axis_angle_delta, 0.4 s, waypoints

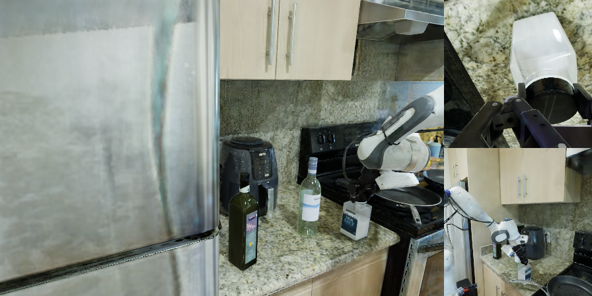R 467 -187 151, 34 -6 -94, 17 99 0, 54. Camera -171 641 575, 89 -37 -24, -39 -92 0

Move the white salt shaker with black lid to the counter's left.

position: 0.1 0.0 2.8; rotation: -0.33 0.23 -0.92 0.2; gripper: 1.3
